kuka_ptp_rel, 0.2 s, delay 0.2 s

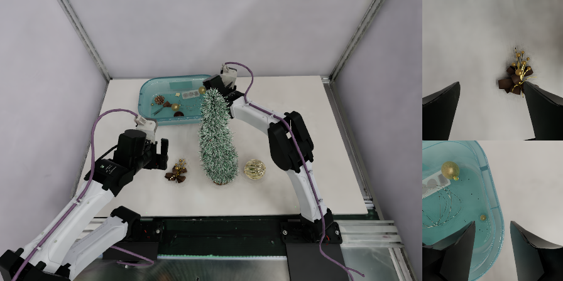R joints 37 132 109 -19 32 38, 519 -2 110, 83 -5 -56, -17 -97 -17, 47. L joints -24 47 39 -35 -11 -9, 231 231 154, 73 -13 -67, -17 -99 0, 83. Camera -125 11 855, 51 3 -86, 1 -100 -3

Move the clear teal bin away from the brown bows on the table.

R: PTP_REL {A1 -0.08, A2 0.86, A3 0.51, A4 0.22, A5 0.14, A6 0.30}
R: GRIP(45.8)
L: GRIP(84.1)
